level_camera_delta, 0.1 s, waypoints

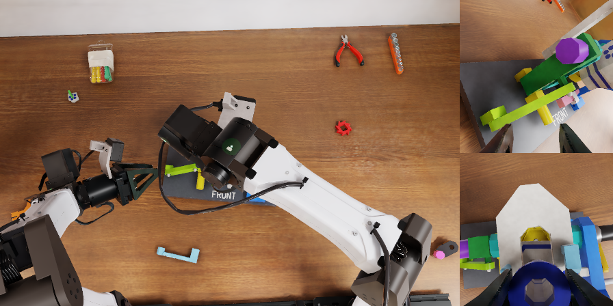R 9 674 276, 9 86 50, 98 0 -19, 38. L -168 806 270, 83 33 46, 55 -68 -49, 34. Camera 906, 1 93 36, 100 -1 0

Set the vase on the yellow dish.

R500499503501501501485 L500501500501500501501
